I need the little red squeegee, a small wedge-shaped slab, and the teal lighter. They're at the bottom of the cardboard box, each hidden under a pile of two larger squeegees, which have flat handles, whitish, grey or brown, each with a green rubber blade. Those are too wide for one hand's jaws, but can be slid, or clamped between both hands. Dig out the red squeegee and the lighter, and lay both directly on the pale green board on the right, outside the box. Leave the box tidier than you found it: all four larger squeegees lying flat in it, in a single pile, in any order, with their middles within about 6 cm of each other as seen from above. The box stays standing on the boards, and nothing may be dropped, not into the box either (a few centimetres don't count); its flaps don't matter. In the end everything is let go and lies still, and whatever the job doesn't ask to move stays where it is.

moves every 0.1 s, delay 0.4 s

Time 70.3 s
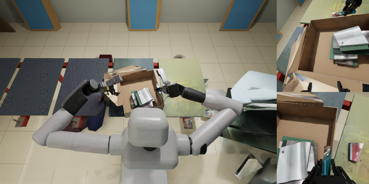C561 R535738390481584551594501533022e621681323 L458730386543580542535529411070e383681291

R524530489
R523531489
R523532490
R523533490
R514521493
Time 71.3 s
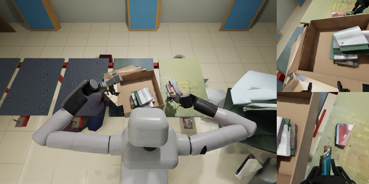C561 R558757381481584552594501533021e634688300 L458730386543580542535529411070e383681291

R508523497
R504516498
R501507500500500499521
R500504499500500499521
R501504498499500500518
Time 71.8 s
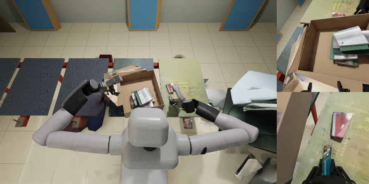C561 R564770379481584552594501533021e635690294 L458730386543580542535529411070e383681291

R500502499500500500505
hold
hold
hold
R500480499
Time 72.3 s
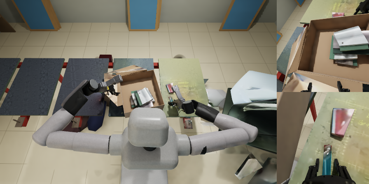C561 R565772378482584551594501533041e635690295 L458730386543580542535529411070e383681291

R501458499
R500441504502500501514
R500440505502500500514
R501440505503500500523
R500440505503500500516
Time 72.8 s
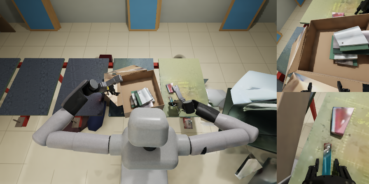C561 R565769377482585550595501533042e635690293 L458730386543580542535529411070e383681291

R500462504503500500510
R499483505
R500497501
R500498501
R500498501
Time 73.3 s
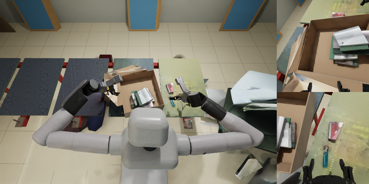C561 R565743377482585550595501532069e636687289 L458730386543580542535529411070e383681291

hold
hold
hold
hold
hold
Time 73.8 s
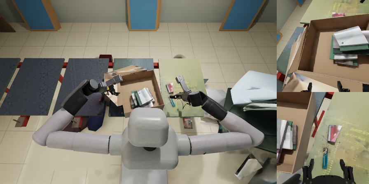C561 R565741378482584551595500533070e636687289 L458730386543580542535529411070e383681291

hold
hold
hold
hold
hold
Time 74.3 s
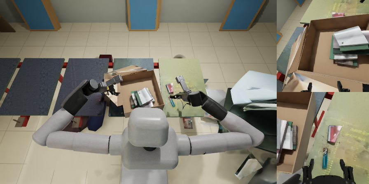C561 R565740378482584552595500533070e636687289 L458730386543580542535529411070e383681291

hold
hold
hold
hold
hold
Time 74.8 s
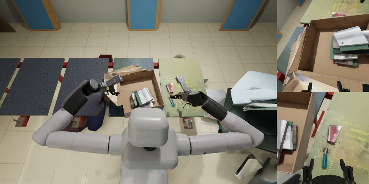C561 R565740378482584552595500533070e636687289 L458730386543580542535529411070e383681291

done
